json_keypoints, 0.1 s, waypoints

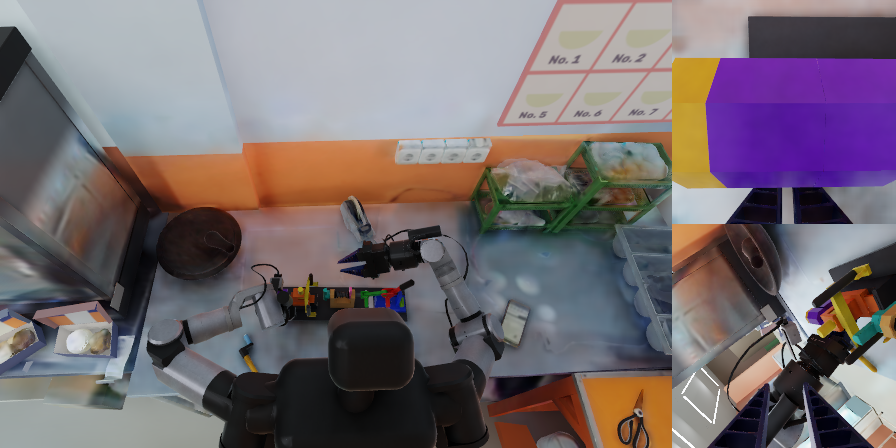R 417 -2 235, 9 93 -37, -54 -26 -80, 29. L 338 208 27, 27 -4 -96, -5 -100 2, 10. Camera -100 49 1320, 53 -3 -85, -5 -100 1
{"right": {"points": [406.1, -113.2, 279.4, 429.8, 4.4, 255.0, 403.3, -8.5, 215.9]}, "left": {"points": [304.5, 212.8, 142.2, 336.7, 193.7, 27.2, 338.3, 223.3, 26.5]}}

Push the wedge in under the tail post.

{"right": {"points": [405.7, -113.6, 280.0, 429.5, 4.1, 255.7, 402.7, -9.2, 216.0]}, "left": {"points": [307.0, 211.1, 142.0, 339.5, 198.3, 26.8, 340.5, 218.3, 26.6]}}
